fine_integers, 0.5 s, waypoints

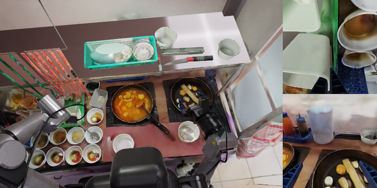R 434 -312 148, 91 27 -31, 27 -96 -5, 101. L 380 413 123, 14 45 -88, -99 5 -14, 3. Camera 49 -47 1089, 41 -2 -91, -9 -100 -2
43439,-31174,14775,-23723,-2812,-17174,10100,37997,41301,12326,-18854,19197,3134,282

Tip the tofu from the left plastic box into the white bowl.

43439,-31174,14775,-23723,-2812,-17174,10100,37001,41393,15126,-18884,19127,3057,0
